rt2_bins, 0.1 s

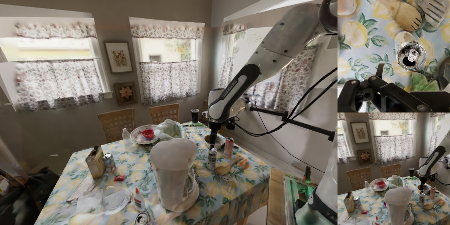R 434 -142 199, 0 0 -100, -26 96 0, 88. Camera 226 478 663, 63 -68 -36, -75 -66 -7

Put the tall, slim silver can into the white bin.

0 129 128 121 128 128 128 0
